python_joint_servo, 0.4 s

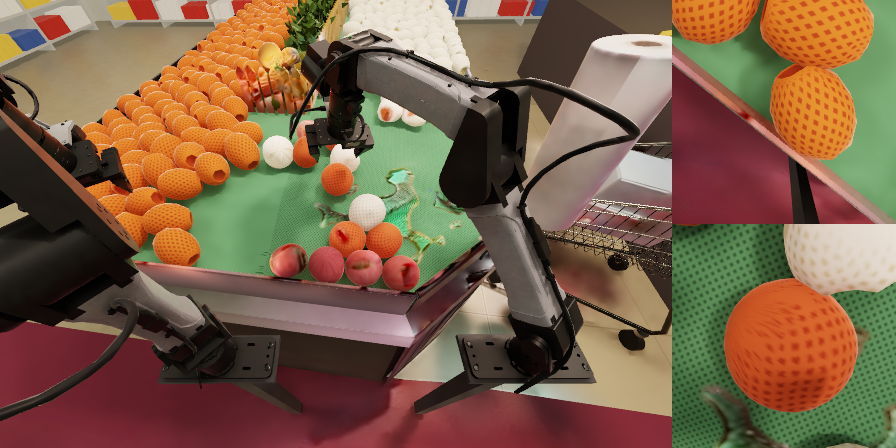R joints 40 135 138 -75 6 27, 408 56 119, 31 14 -94, 22 -97 -7, 94. L joints 45 81 86 -78 5 15, 211 470 193, 25 14 -96, 50 -87 1, 94. Camera -121 36 511, 63 4 -78, 1 -100 -4
right.servo_j([0.705, 2.353, 2.416, -1.300, 0.100, 0.473])
right.gripper.move(0.094)
left.servo_j([0.793, 1.421, 1.504, -1.369, 0.093, 0.255])
left.gripper.move(0.094)

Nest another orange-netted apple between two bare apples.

right.servo_j([0.711, 2.389, 2.464, -1.331, 0.154, 0.448])
